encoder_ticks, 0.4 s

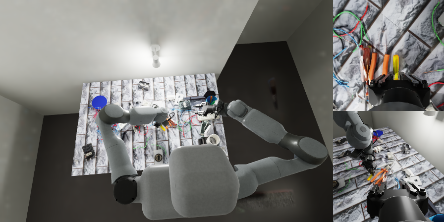R joints 60 13 -111 115 67 -20 -28, 442 -155 255, 30 64 -71, 91 -42 0, 38. L joints 154 72 -77 -89 -9 16 46, 410 75 12, 0 0 -100, -62 78 0, 16. Camera 53 41 1354, 33 -1 -94, -7 -100 -1
2733,2195,785,3353,2812,1825,1729,38,3796,2863,1166,1038,1946,2227,2566,16

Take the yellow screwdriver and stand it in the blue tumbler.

2733,2195,785,3353,2812,1825,1729,39,3742,2842,1152,982,1929,2240,2597,0
